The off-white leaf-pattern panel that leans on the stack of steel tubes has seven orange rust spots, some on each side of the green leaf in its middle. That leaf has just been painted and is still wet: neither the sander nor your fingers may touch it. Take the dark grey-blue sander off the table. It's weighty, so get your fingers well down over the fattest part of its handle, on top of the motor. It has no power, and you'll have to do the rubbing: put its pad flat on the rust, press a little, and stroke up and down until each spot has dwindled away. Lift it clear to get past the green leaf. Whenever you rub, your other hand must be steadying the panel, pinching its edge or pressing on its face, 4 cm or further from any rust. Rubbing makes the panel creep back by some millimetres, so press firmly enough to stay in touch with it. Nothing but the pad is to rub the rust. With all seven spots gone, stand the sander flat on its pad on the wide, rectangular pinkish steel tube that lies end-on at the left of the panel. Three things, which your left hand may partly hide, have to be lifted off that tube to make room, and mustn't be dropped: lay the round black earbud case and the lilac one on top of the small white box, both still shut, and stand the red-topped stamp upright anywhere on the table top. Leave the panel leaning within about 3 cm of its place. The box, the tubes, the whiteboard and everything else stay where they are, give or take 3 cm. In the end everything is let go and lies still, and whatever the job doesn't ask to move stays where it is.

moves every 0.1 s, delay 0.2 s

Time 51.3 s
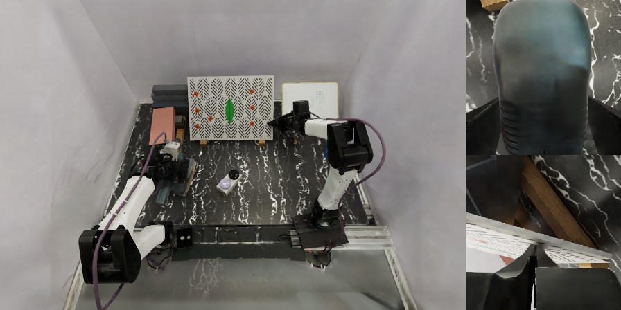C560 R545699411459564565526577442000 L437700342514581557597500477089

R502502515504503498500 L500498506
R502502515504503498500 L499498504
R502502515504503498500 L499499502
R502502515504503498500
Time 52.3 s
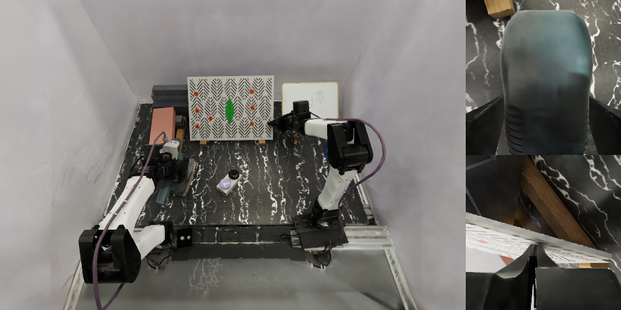C560 R545699411459564565526577442000 L437700344513579559598500478089

R502502515504503498500 L498503500500500501481
R502502515504503498500 L498504500500502502490
R502502515504503498500 L498504499500503502491
R502502515504503498500 L498504499500503502491
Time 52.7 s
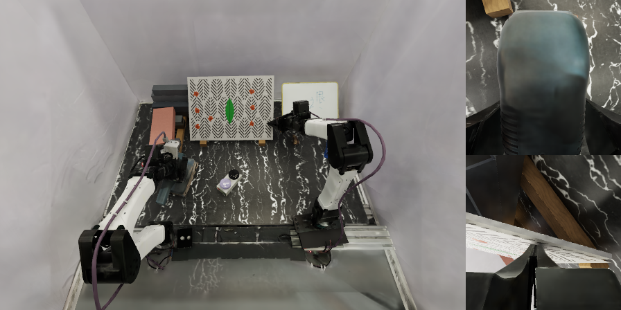C560 R545699411459564565526577442000 L438700344513579560598499480074

R502502515504503498500 L499504499500503502492
R502502515504504498500 L499504499499503502460
R502502515504503498500 L499505499499504502490
R502502515504503498500 L499504499499504502490
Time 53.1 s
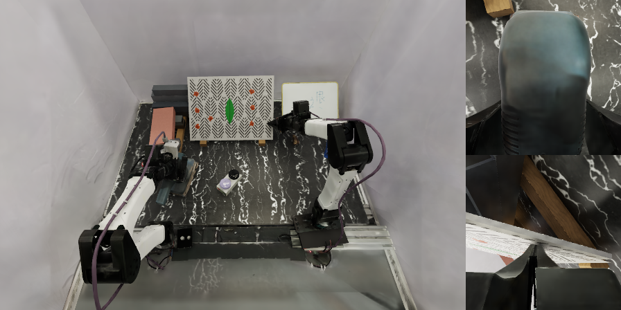C560 R545699411459564565526577442000 L438699344513579560598499481073

R502502515504503498500 L499505499499504502490
R502502515504504498500 L499504499499504502490
R502502515504503498500 L502498500503505502490
R502502515504503498500 L505491500506505501490
R502502515504503498500 L509481502511505500490
R502502515504503498500 L513471503515504499460
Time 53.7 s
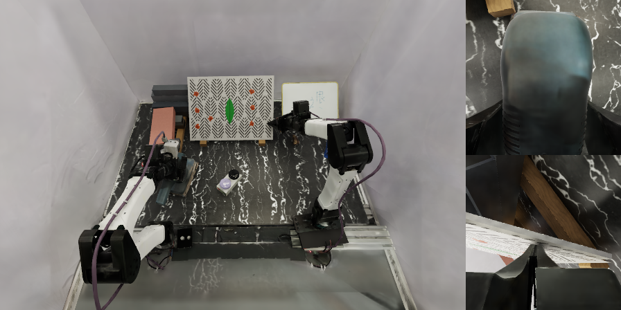C560 R545699411459564565526577442000 L438699344512579560598499482071

R502502515504503498500 L521463507516504498460
R502502515504504498500 L529455512517504497460
R502502515504504498500 L535448520519503495490
R502502515504503498500 L537439530522501494490
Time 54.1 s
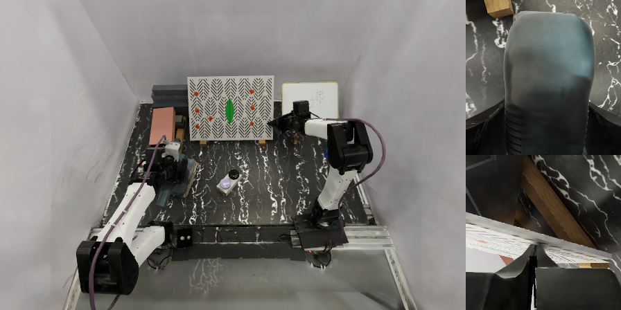C560 R545699411459564565526577442000 L440698341512577563598502480069

R502502515504503498500 L527437534524499494490
R502502515504503498500 L518438537524498493490
R502502515504503498500 L511438539525497493490
R502502515504504498500 L509437541525498494490
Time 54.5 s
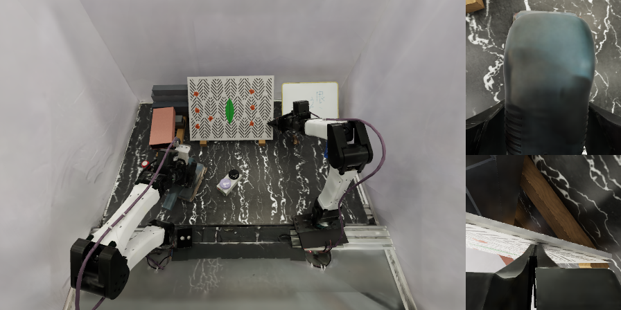C560 R545699411459564565526577442000 L447699338514579560597502475069

R502502515504503498500 L508437541526499494490
R502502515504503498500 L507437542526499495490
R502502515504503498500 L507437541526499495490
R502502515504504498500 L509439540526500495490
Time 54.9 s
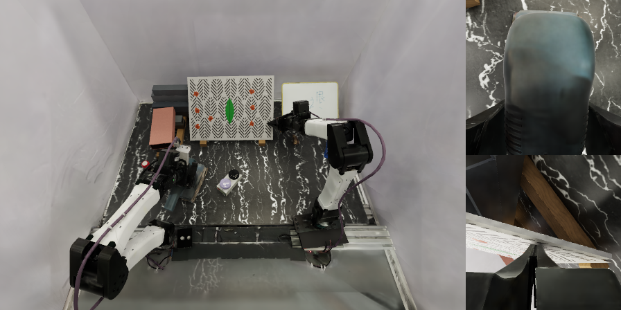C560 R545699411459564565526577442000 L448699337514580559597500477069

R502502515504504498500 L518438540526500494490
R502502515504503498500 L527441538524500494490
R502502515504503498500 L525454532519500495490
R502502515504503498500 L519467526515500495490
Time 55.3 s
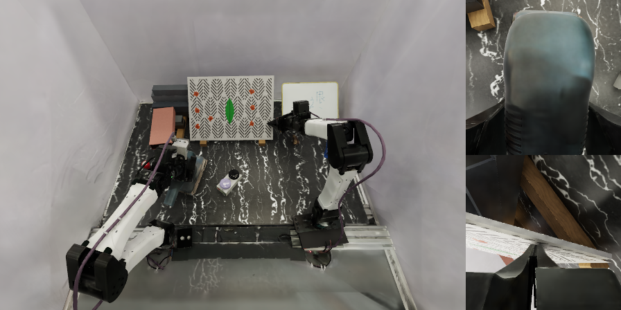C560 R545699411459564565526577442000 L449691341514574566598501478069

R502502515504503498500 L510479523512498495490
R502502515504504498500 L503485521510497497490
R502502515504504498500 L503485521510498497490
R502502515504504498500 L503485521510498497490
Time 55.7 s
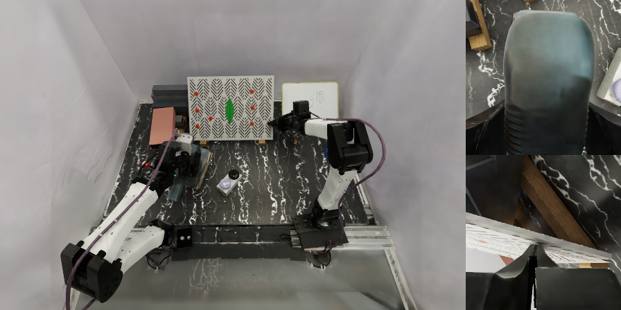C560 R545699411459564565526577442000 L455683344517568572597501475069

R502502515504503498500 L504485520510499497490
R502502515504503498500 L504484520510499497490
R502502515504503498500 L504483518510499497490
R502502515504504498500 L504484516509499497490
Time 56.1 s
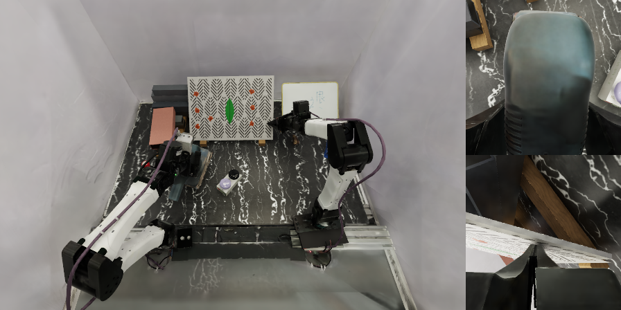C560 R545699411459564565526577442000 L455684345516568572597502476069

R502502515504503498500 L504484514509500497490
R502502515504503498500 L504485513508500497490
R502502515504503498500 L505484513508500497490
R502502515504503498500 L505485513508500497490
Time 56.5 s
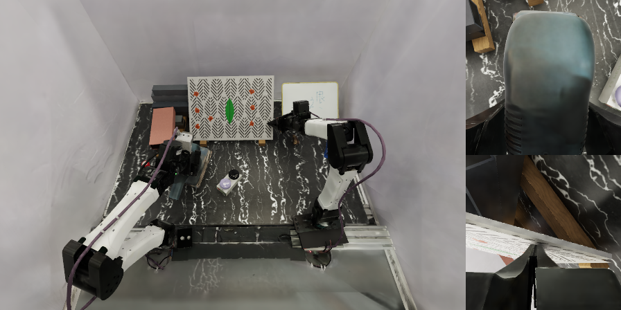C560 R545699411459564565526577442000 L454684346516567572597502477069

R502502515504504498500 L505485513508500497490
R502502515504504498500 L505485513508500497490
R502502515504504498500 L505485513508501497490
R502502515504503498500 L505486512508501497490
R502502515504503498500 L505487512508501497490
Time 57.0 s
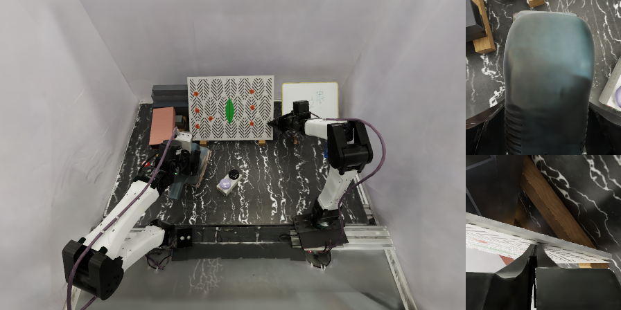C560 R545699411459564565526577442000 L454683346516567573597502477069

R502502515504503498500 L505488512508501498490
R502502515504503498500 L505488511507500498490
R502502515504504498500 L509485515509500497490
R502502515504504498500 L514481519510500497490
R502502515504503498500 L522474526512499496490
R502502515504503498500 L530467532514498495490
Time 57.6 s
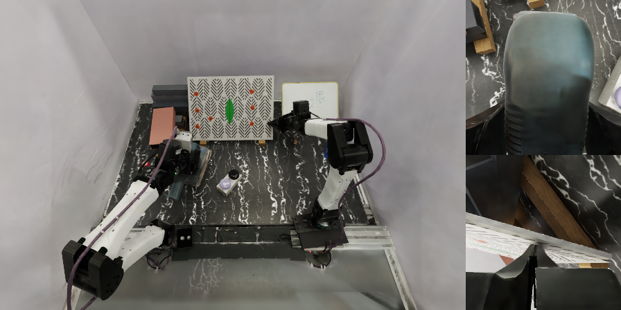C560 R545699411459564565526577442000 L454683346516566573597502478069

R502502515504503498500 L540457540517497493490
R502502515504504498500 L545450546520496492490
R502502515504503498500 L544449547521494492490
R502502515504504498500 L540451546521492492490
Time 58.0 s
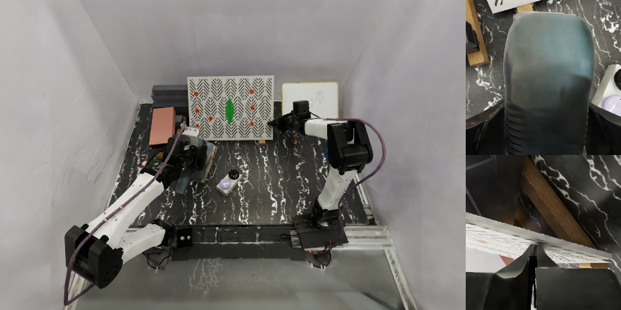C560 R545699411459564565526577442000 L461680350517566574597502476069

R502502515504504498500 L533455541520491493490
R502502515504503498500 L530459539519490493490
R502502515504503498500 L530461538519490494490
R502502515504503498500 L532461538520490493490
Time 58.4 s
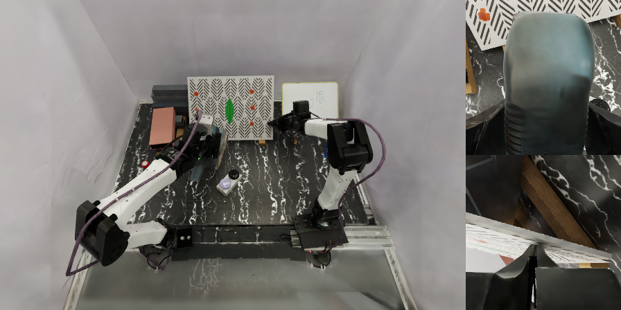C560 R545699411459564565526577442000 L475672360519558579597501476069

R502502515504504498500 L535459539521489493490
R502502515504504498500 L537457540522489492490
R502502515504504498500 L537454540522488492490
R502502515504503498500 L526455533521489491490
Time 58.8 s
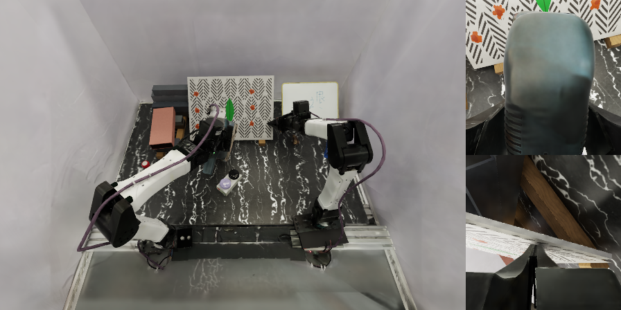C560 R545699411459564565526577442000 L486670369516553584598504479069

R502502515504503498500 L524455532521488491490
R502502515504503498500 L523455532521487491490
R502502515504504498500 L528455536521486492490
R502502515504503498500 L523457532520487491490
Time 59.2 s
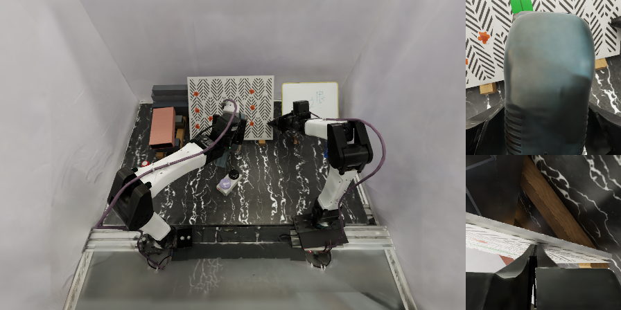C560 R545699411459564565526577442000 L498668376515546588598504481069

R502502515504503498500 L525456530521488490490
R502502515504503498500 L525455529521488490490
R502502515504503498500 L527453533522486491490
R502502515504504498500 L519453528520487490490
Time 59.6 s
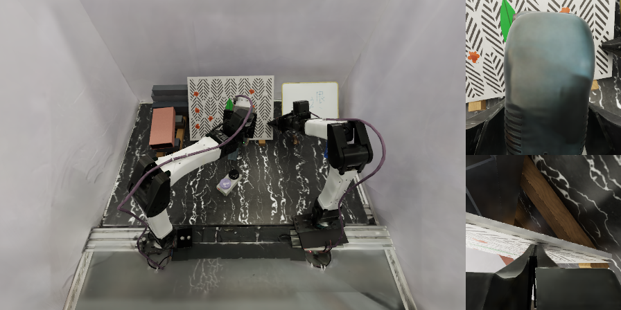C560 R545699411459564565526577442000 L507668383512541590599505485069

R502502515504504498500 L515456529520488490490
R502502515504504498500 L511459529519488491490
R502502515504503498500 L510460533520487491490
R502502515504503498500 L507460526518489491490
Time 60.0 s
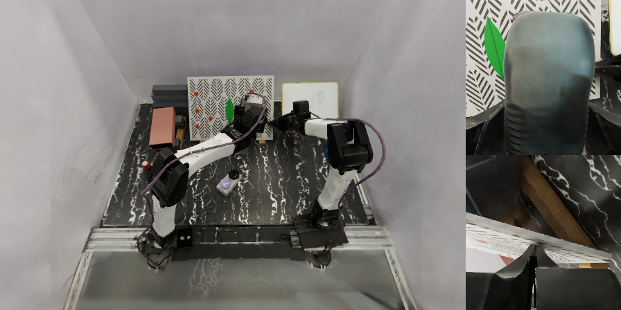C560 R545699411459564565526577442000 L518668392509534594599504489069

R502502515504503498500 L502461522517490492490
R502502515504504498500 L498460518516491492490
R502502515504504498500 L497457520517490491490
R502502515504503498500 L497455520517491490490
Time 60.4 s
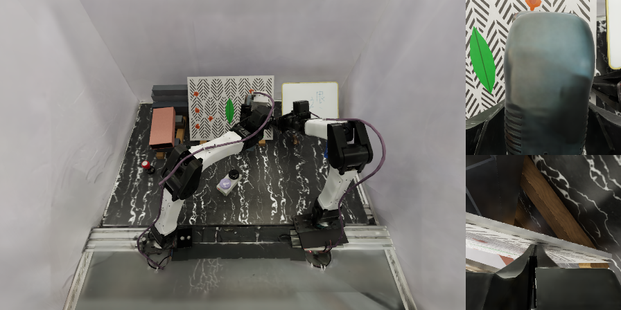C560 R545699411459564565526577442000 L523672399507530595600505491069

R502502515504503498500 L494453517516491490490
R502502515504503498500 L490452515516491491490
R502502515504504498500 L488452514515491491490
R502502515504504498500 L489452514516491491490
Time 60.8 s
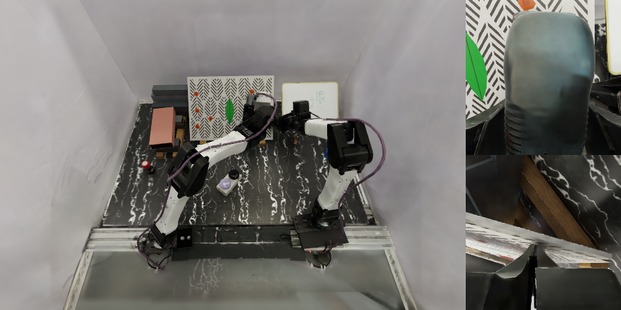C560 R545699411459564565526577442000 L526674402506529596600505492069

R502502515504504498500 L489453515515492490490
R502502515504503498500 L490454515515492490490
R502502515504503498500 L490453512515492490490
R502502515504503498500 L491451510515493490490
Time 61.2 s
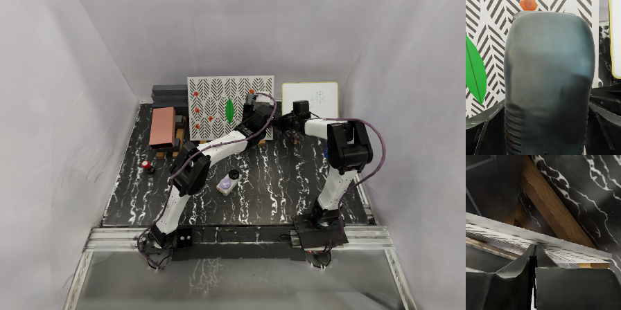C560 R545699411459564565526577442000 L525676405505528596600505493069

R502502515504504498500 L491451509515493491490
R502502515504504498500 L491451508514493491490
R502502515504503498500 L491451508514493491490
R502502515504503498500 L490451508514493491490
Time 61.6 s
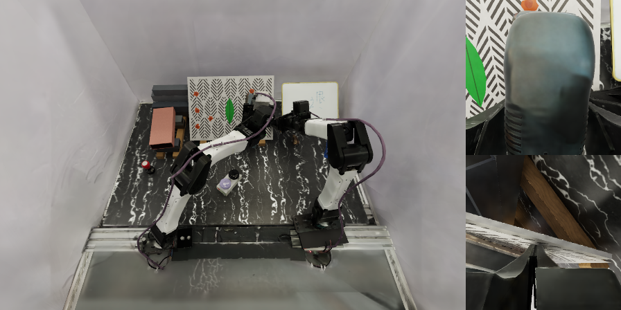C560 R545699411459564565526577442000 L525676406505527596600504494069

R502502515504503498500 L491452507513493491490
R502502515504503498500 L493454507513494490490
R502502515504504498500 L496455505513495490490
R502502515504504498500 L501458504512498490490
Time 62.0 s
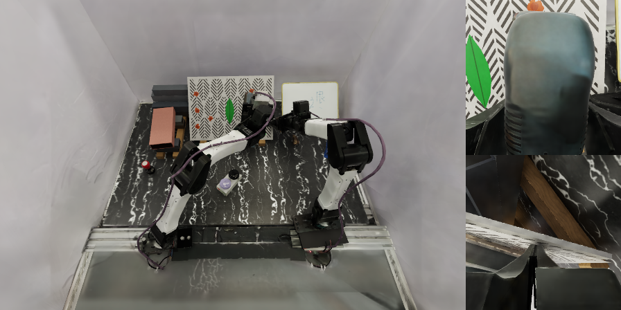C560 R545699411459564565526577442000 L523675407502526597600506497069

R502502515504504498500 L504461502511500489490
R502502515504503498500 L507462502511501489490
R502502515504503498500 L508463502511502489490
R502502514504503498500 L508465502510502489490
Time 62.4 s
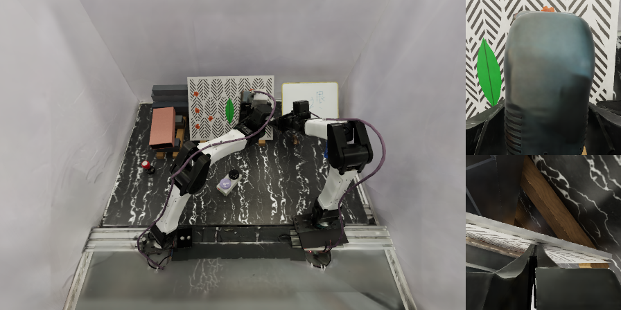C560 R545699411459564565526577442000 L521674407497524597600507501069

R502502515504504498500 L508469503510502490490
R502502515504504498500 L509476503509502491490
R502502515504503498500 L510484504508501492490
R502502515504503498500 L510491505506501493490
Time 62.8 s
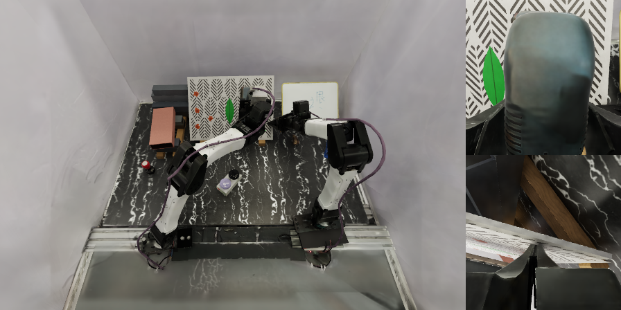C560 R545699411459564565526577442000 L520667407498521598600504501069

R502502515504503498500 L508493506506501493490
R502502515504504498500 L507493507506501493490
R502502515504504498500 L505497510506503491490
R502502515504504498500 L504500513507504489490
R502502514504503498500 L506503514507505490490
R502502514504503498500 L504505515507503490490
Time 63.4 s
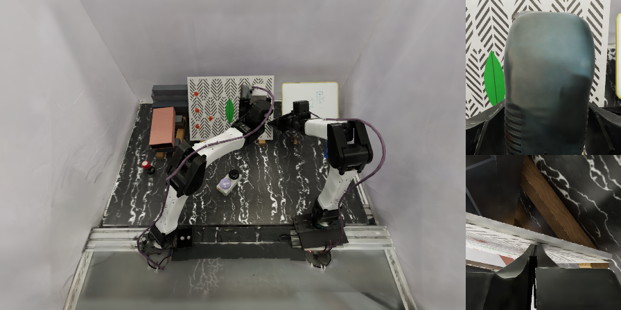C560 R545699411459564565526577442000 L521666407499520598600503500069

R502502514504503498500 L500512516505501493490
R502502515504504498500 L497519517504499494490
R502502515504504498500 L493532519501498497490
R502502515504503498500 L490544520499497500490
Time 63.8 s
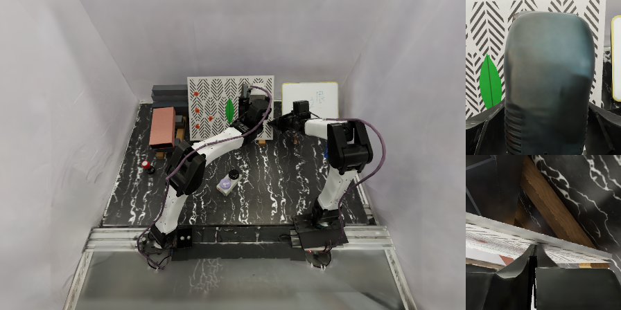C560 R545699411459564565526577442000 L521665409502519598600500498069

R502502515504503498500 L492545518
R502502515504503498500 L492552519497497501490
R502502515504504498500 L493554517497498502490
R502502515504504498500 L495549515497498501490
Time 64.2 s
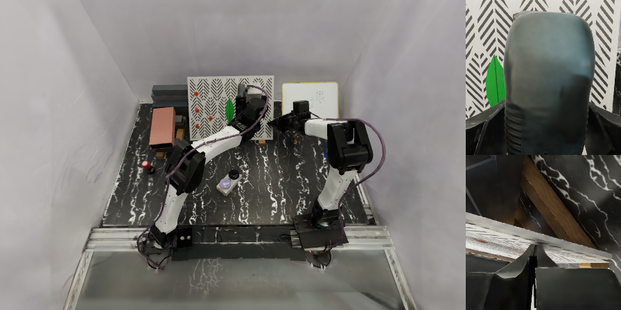C560 R545699411459564565526577442000 L517668411498520598600501501069

R502502514504503498500 L497542515
R502502514504503498500 L497542516497499501490
R502502514504503498500 L498542518496499501490
R502502514504504498500 L498542520496499502490
R502502514504503498500 L498543522495499502490
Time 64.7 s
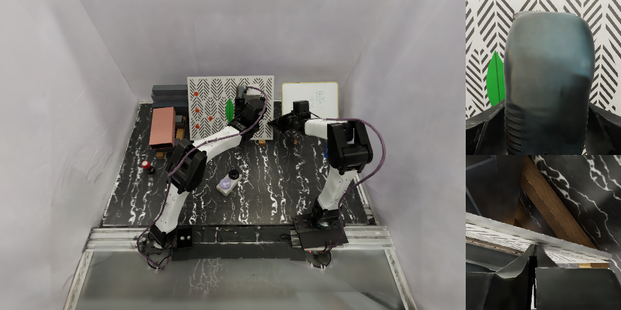C560 R545699412459564565526577442000 L516671413497521598600502502069

R502502514504503498500 L497544523495500502490
R502502514503503498500 L497545524494500502490
R502502514503503498500 L496547525494500503490
R502503514503503498500 L496548526493501503490
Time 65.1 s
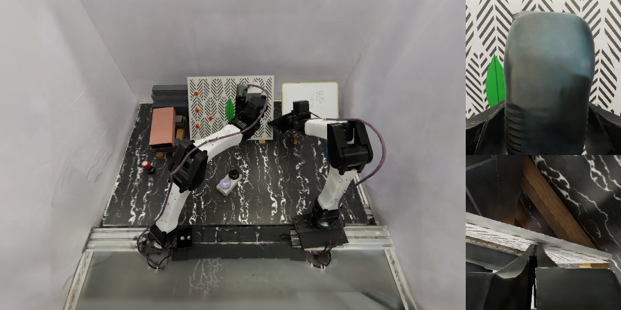C560 R545699412459564566526577442000 L517670414497521598600503503069

R502502514503503498500 L495550526493501503490
R502502514503503498500 L494552526492501503490
R502502513503503498500 L494554527491501503490
R502502513503503498500 L493555525492501503490
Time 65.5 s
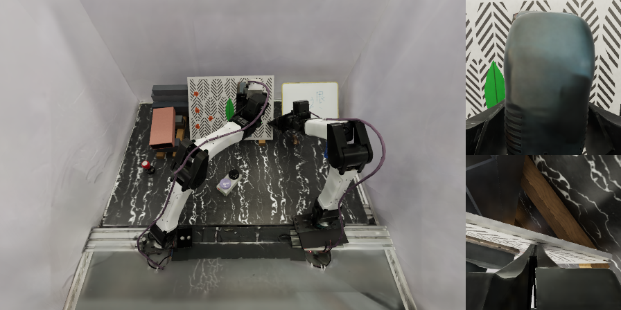C560 R545699412459564566526577442000 L517668417496522598600503503069

R502503513503503498500 L493557522492501503490
R501503513503503498500 L492559519492501503490
R501503513503503498500 L492559518492501504490
R501503513503503498500 L492560517492500504490
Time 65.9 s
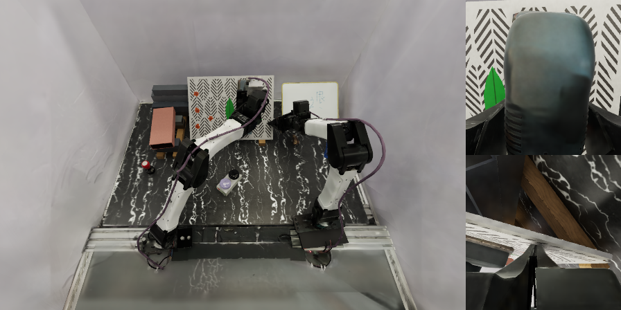C560 R545699412460564566526577442000 L518667419497522597600503503069

R502503513503503498500 L493560516492500504490
R502503513503503498500 L493560516492500504490
R501502513503503498500 L493561516492500504490
R502503513503503498500 L493560515492500504490
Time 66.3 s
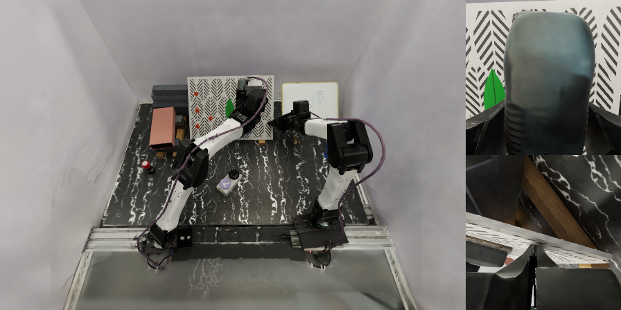C560 R545699412460564566526577442000 L517667419498522597600502502069

R501503513503503498500 L494561514492500505490
R502503513503503498500 L494561513492499505490
R502503513503503498500 L494561513492499505490
R501502513503503499500 L494561513492499505490
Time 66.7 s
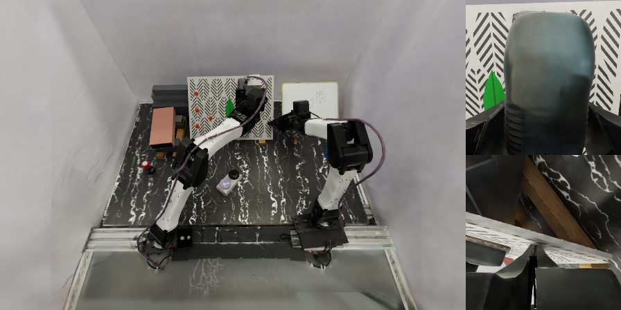C560 R545699412460563566526577442000 L517666420498522597600501501069

R501503513503503498500 L495556510493499505490
R501503513503503498500 L495551506493499504490
R501503513503503498500 L497540501494500504490
R501502513503503499500 L498529495496500503490
R502503513503503498500 L500513486497500502490
R501503513503503498500 L502497478499500501490
R501503513503503498500 L505481470501501500490
R502503513503503498500 L506463465503500499490
R502503513503503498500 L501450465506500497490
R501503513503503498500 L498435465510499494490
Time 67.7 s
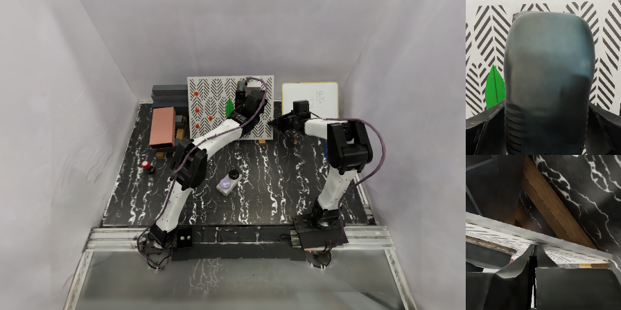C560 R545699412460563566526577442000 L517668417498525597600503501069

R501503513503503498500 L484430469513499491490
R501502513503503498500 L470431474514497491490
R501503513503503498500 L458444480514497491490
R502503513503503498500 L450456489514496492490
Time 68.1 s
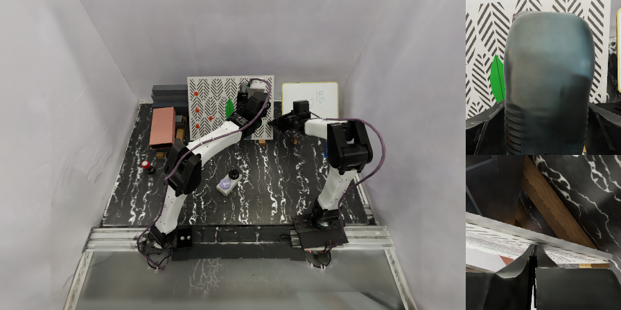C560 R545699412460563566526577442000 L518661406502526596600505496069

R502503513503503498500 L453469496513497493490
R501503513503503498500 L455478499512498494490
R502502513503503498500 L461483499511500494490
R501502513503503498500 L465483496511503494490
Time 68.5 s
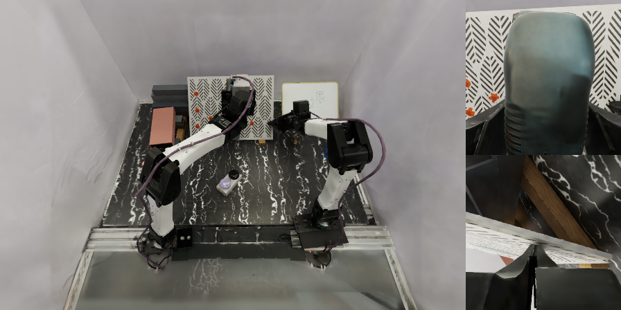C560 R545699412460563566526577442000 L502652401498522598600503501069

R501503513503503498500 L481479497511504493490
R501503513503503498500 L481474497513504492490
R502503513503503498500 L478471498515504492490
R501502513503503498500 L471473496515505492490
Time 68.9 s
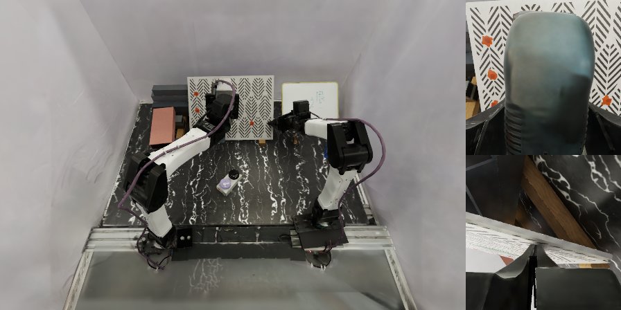C560 R545699412460563566526577442000 L487655400495524597600506504069

R501503513503503499500 L478474499514503493490
R502503513503503498500 L474476503514502494490
R501503513503503498500 L474478505515503494490
R501502513503503498500 L477482503515505493490
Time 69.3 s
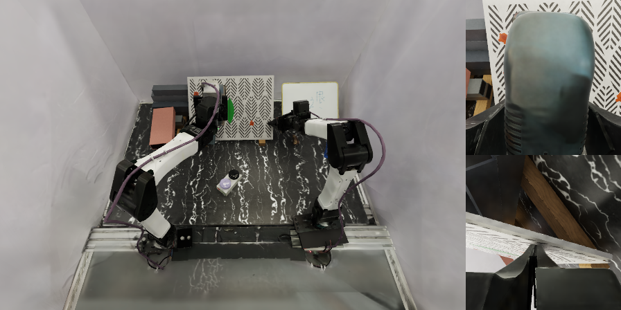C560 R545699412460563566526577442000 L477655398496523597600504503069

R502502513503503498500 L476490507514505494490
R501503513503503498500 L480491514515504495490
R502503513503503498500 L488490517516505495490
R501503513503503498500 L497489518516506495490
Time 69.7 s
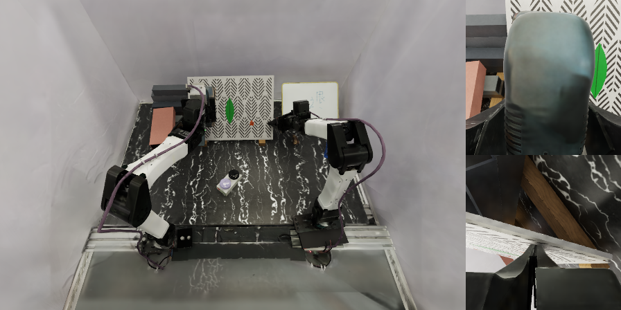C560 R545699412460563566526577442000 L466657397495523597600503505069

R502503513503503498500 L505488520516507495490
R502503513503503498500 L509489520516507495490
R501503513503503498500 L511491521516506495490
R502503513503503498500 L511494519515506496490
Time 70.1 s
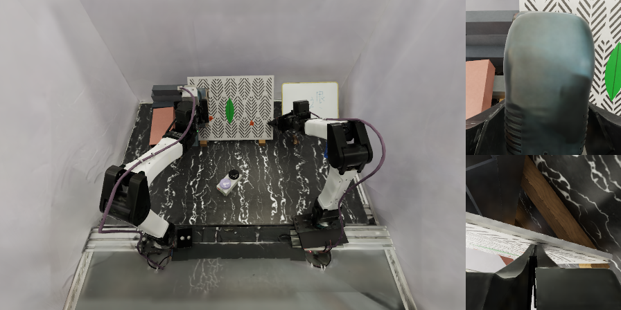C560 R545699412460563566526577442000 L459660399494523597600503506069

R502503513503503498500 L511499519512505496490
R501502513503503499500 L511503518511505497490
R501502513503503498500 L511504519511504497490
R501502513503503498500 L511503520511504497490
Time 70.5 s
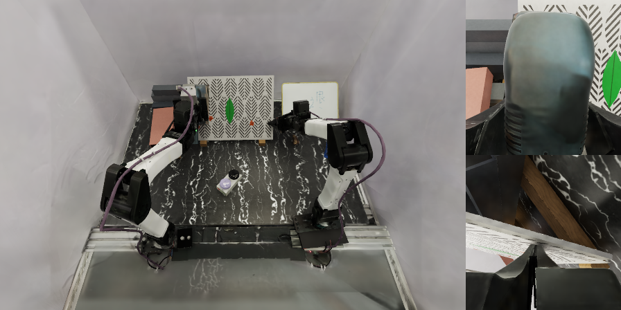C560 R545699412460563566526577442000 L459659401496518598600501504069

R502503513503503498500 L511501520512504497490
R502503513503503498500 L511497517512504497490
R501503513503503498500 L511492515513504496490
R501503513503503498500 L510489514513504496490
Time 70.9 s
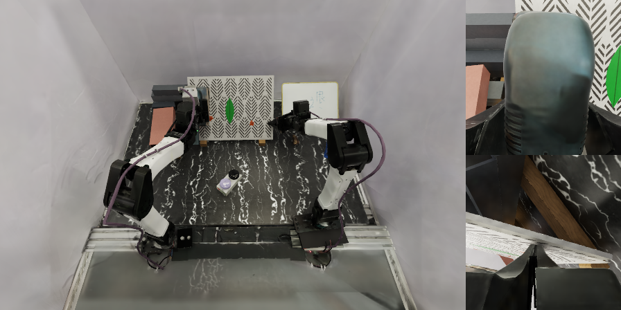C560 R545699412460563566526577442000 L459663403496520598600501504069

R501503513503503499500 L510488513514504496490
R502503513503503498500 L510488513513504496490
R502503513503503498500 L510489513513504496490
R501503513503503498500 L510488512513504496490
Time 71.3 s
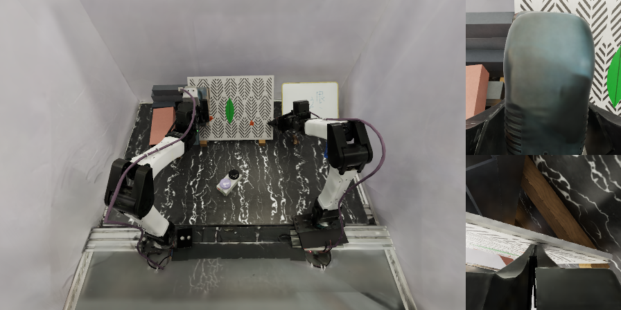C560 R545699412460563566526577442000 L459664404496520598600501504069

R501502513503503498500 L508484511513503496490
R501503513503503498500 L506475510515502496490
R502503513503503498500 L504462510518500495490
R502503513503503498500 L503452511520499495490
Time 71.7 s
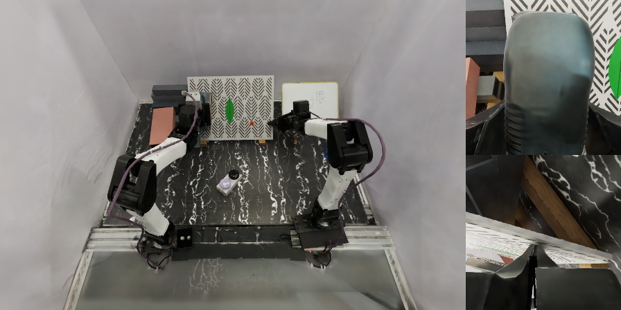C560 R545699412460563566526577442000 L460671404499524597600502500069

R502503513503503499500 L502450511521499494490
R501503513503503498500 L502450511521499494490
R501503513503503498500 L503455511522499493490
R501503513503503498500 L504460511523500492490
R502503513503503498500 L504462513523500492490
R501503513503503498500 L504466515522500493490
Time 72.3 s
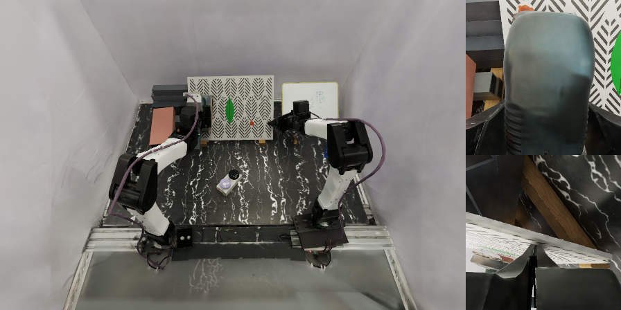C560 R545699412460563566526577442000 L461674404500526597600503499069

R501503513503503498500 L503470517520500493490
R501502513503503498500 L503474519519500493490
R502502513503503498500 L501478519518499494490
R502503513503503499500 L499481519517499494490
